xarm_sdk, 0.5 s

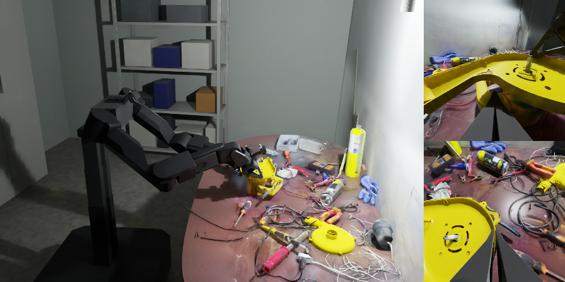R 800 -189 125, 68 15 -72, 12 -99 -9, 4. L 808 -46 74, 70 -71 -7, -71 -71 0, 0. Base. Camera 726 -1751 852, -8 94 -34, 100 9 0
right.set_servo_cartesian([799.8, -188.6, 125.3, -172.5, -43.4, 1.7])
right.set_gripper_position(33)
left.set_servo_cartesian([808.0, -45.7, 74.4, -178.0, -86.2, -47.1])
left.set_gripper_position(0)
base.move(0.0, 0.0, 0.0)

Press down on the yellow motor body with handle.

right.set_servo_cartesian([797.6, -188.9, 115.5, -173.1, -42.9, 1.8])
right.set_gripper_position(287)
left.set_servo_cartesian([808.0, -44.7, 71.8, -183.8, -85.2, -41.2])
